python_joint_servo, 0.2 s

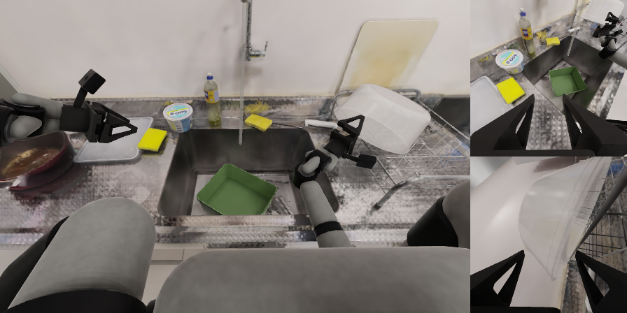R joints 9 2 -7 -102 83 -59 -14, 555 -338 410, 57 -75 34, 20 -27 -94, 88. L joints 19 60 56 -130 41 53 -71, 470 332 495, 53 -62 -57, -73 -68 6, 49. Torso joints 680. Base. Camera 63 56 795, 69 0 -72, -1 -100 -1
right.servo_j([0.164, 0.034, -0.130, -1.782, 1.443, -1.027, -0.237])
right.gripper.move(0.088)
left.servo_j([0.328, 1.056, 0.980, -2.275, 0.718, 0.931, -1.243])
left.gripper.move(0.049)
torso.move(0.680)
base.move(0.000, 0.000, 0.000)

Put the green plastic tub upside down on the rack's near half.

right.servo_j([0.179, 0.031, -0.144, -1.805, 1.414, -1.036, -0.221])
right.gripper.move(0.090)
left.gripper.move(0.050)
